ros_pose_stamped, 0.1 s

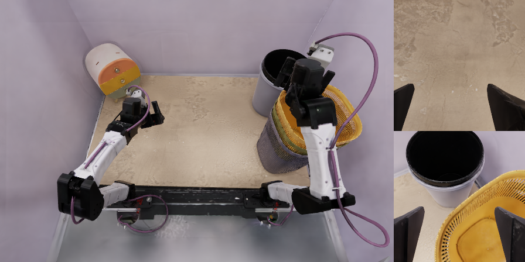R 319 -342 432, 83 -47 -30, -49 -87 1, 88. L 329 207 169, 75 -19 -64, 3 -95 32, 88. Camera -163 13 952, 48 -1 -88, 0 -100 1
right_pose: {position: {x: 0.3193, y: -0.3424, z: 0.4320}, orientation: {x: 0.781, y: -0.200, z: 0.572, w: 0.153}}
right_gripper: {position: 0.0882}
left_pose: {position: {x: 0.3288, y: 0.2066, z: 0.1691}, orientation: {x: 0.901, y: 0.079, z: 0.402, w: 0.143}}
left_gripper: {position: 0.0882}

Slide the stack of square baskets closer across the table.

right_pose: {position: {x: 0.3161, y: -0.3378, z: 0.4312}, orientation: {x: 0.792, y: -0.191, z: 0.563, w: 0.142}}
